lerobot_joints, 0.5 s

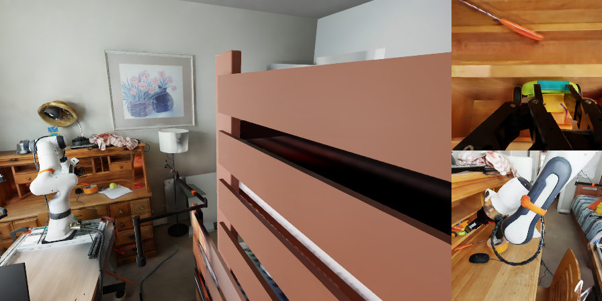R joints 25 33 -14 -120 10 202 3, 739 121 190, 76 4 -65, -5 100 0, 31. Camera -1668 -699 1016, 92 -27 -28, -28 -96 0
{"j1.pos": 25.3, "j2.pos": 33.0, "j3.pos": -14.1, "j4.pos": -119.9, "j5.pos": 9.7, "j6.pos": 201.8, "j7.pos": 2.8, "grip.pos": 35}

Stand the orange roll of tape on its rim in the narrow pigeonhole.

{"j1.pos": 9.6, "j2.pos": 25.7, "j3.pos": -8.1, "j4.pos": -126.1, "j5.pos": -1.6, "j6.pos": 183.5, "j7.pos": -1.5, "grip.pos": 57}
